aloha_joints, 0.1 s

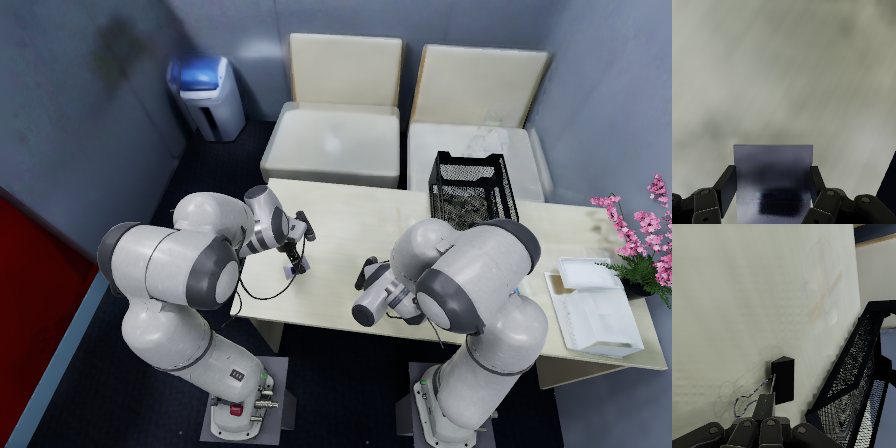R joints 51 9 -11 -160 -100 132 77, 371 -192 44, 68 -41 -61, 51 -33 80, 2. L joints -22 1 8 -151 -30 143 73, 365 159 75, -18 -28 -94, -87 -41 28, 64. Camera -145 -3 1163, 53 4 -85, 4 -100 -2
[-0.389, 0.019, 0.135, -2.641, -0.528, 2.490, 1.280, 0.72, 0.888, 0.160, -0.197, -2.790, -1.743, 2.312, 1.336, 0.02]

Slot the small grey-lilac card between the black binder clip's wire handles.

[-0.368, 0.025, 0.151, -2.598, -0.607, 2.407, 1.268, 0.27, 0.832, 0.004, -0.242, -2.801, -1.615, 2.435, 1.165, 0.00]
